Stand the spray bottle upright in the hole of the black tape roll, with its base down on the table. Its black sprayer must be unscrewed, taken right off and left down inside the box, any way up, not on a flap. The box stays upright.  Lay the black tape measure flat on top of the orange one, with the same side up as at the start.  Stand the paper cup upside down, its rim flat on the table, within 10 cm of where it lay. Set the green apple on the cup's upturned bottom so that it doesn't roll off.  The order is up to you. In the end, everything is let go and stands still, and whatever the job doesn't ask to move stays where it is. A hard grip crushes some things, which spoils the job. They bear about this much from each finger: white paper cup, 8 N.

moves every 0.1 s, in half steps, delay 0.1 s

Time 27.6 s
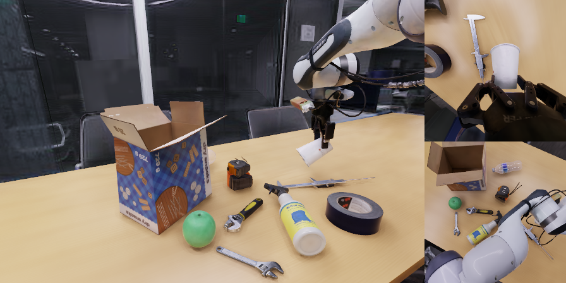C518 R601572456510599501501499600065e592477338

R515500509499492439500
R515498511499492439500
R513494513500492438500
R513494515500492438500
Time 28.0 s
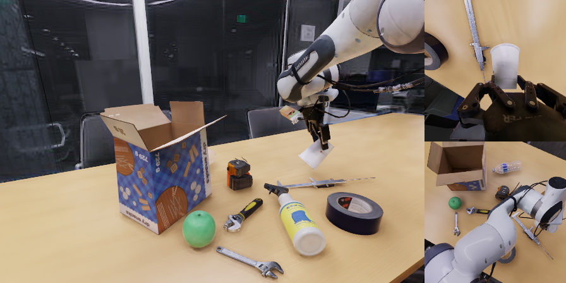C518 R602572455537593501497500600065e584480338

R511492517502492436500
R511496517502492436500
R510498518502492436500
R507502518504492439500
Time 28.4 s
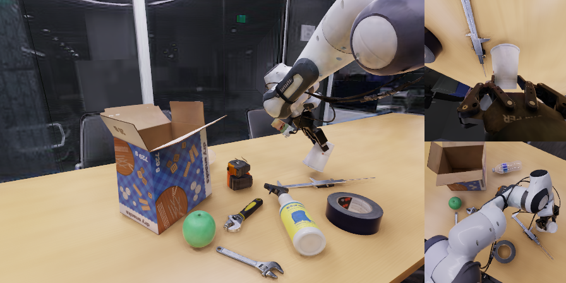C518 R603573454561579501494502600065e575485339

R507504521506492441500
R505500519506492451500
R505496519505492459500
R502494519506494472500
